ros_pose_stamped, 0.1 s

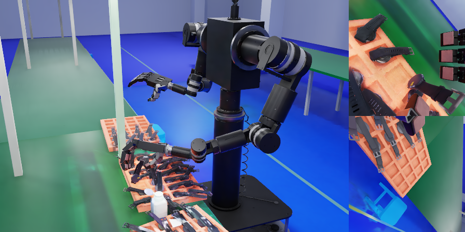R 351 -469 269, 92 2 -38, 2 -100 0, 117, tips -37 84 167, 68 210 227, 65 238 202, 65 257 170. L 572 162 109, 19 -76 -62, -98 -19 -6, 71, tips -27 -96 160, -15 -169 179, -22 -193 156, -21 -210 126. Camera 940 1680 945, -32 -88 -34, -94 34 0
right_pose: {position: {x: 0.3514, y: -0.4688, z: 0.2691}, orientation: {x: -0.831, y: -0.009, z: -0.556, w: 0.006}}
right_gripper: {position: 0.1170}
right_thumb: {thumb_x: -0.0375, thumb_y: 0.0843, thumb_z: 0.1669}
right_index: {index_x: 0.0683, index_y: 0.2104, index_z: 0.2269}
right_middle: {middle_x: 0.0653, middle_y: 0.2384, middle_z: 0.2024}
right_ring: {ring_x: 0.0648, ring_y: 0.2573, ring_z: 0.1698}
left_pose: {position: {x: 0.5717, y: 0.1617, z: 0.1091}, orientation: {x: 0.686, y: -0.582, z: 0.353, w: 0.256}}
left_gripper: {position: 0.0706}
left_thumb: {thumb_x: -0.0274, thumb_y: -0.0959, thumb_z: 0.1595}
left_index: {index_x: -0.0149, index_y: -0.1694, index_z: 0.1792}
left_middle: {middle_x: -0.0216, middle_y: -0.1932, middle_z: 0.1557}
left_ring: {ring_x: -0.0213, ring_y: -0.2100, ring_z: 0.1258}

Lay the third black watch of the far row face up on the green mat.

right_thumb: {thumb_x: -0.0374, thumb_y: 0.0844, thumb_z: 0.1669}
right_index: {index_x: 0.0679, index_y: 0.2103, index_z: 0.2269}
right_middle: {middle_x: 0.0650, middle_y: 0.2383, middle_z: 0.2023}
right_ring: {ring_x: 0.0647, ring_y: 0.2573, ring_z: 0.1698}
left_pose: {position: {x: 0.5702, y: 0.1569, z: 0.1089}, orientation: {x: 0.691, y: -0.570, z: 0.362, w: 0.258}}
